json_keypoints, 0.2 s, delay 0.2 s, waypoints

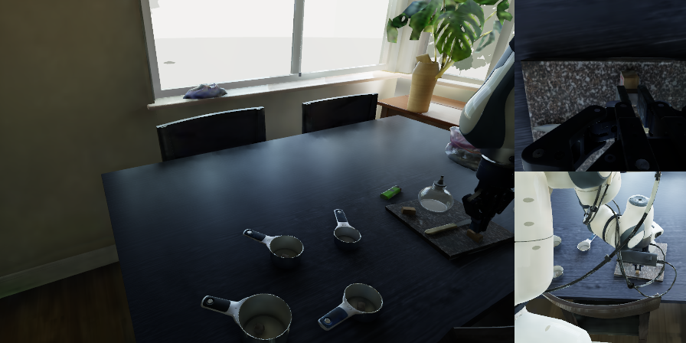R 469 -203 50, 0 1 -100, 15 99 1, 14. Camera 186 513 483, 79 -42 -45, -47 -88 0
{"arm": {"points": [469.2, -203.7, 170.5, 466.7, -219.5, 50.4, 471.7, -186.4, 50.6]}}

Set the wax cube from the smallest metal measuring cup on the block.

{"arm": {"points": [470.9, -202.1, 165.7, 467.4, -226.2, 45.7, 474.3, -178.5, 45.6]}}
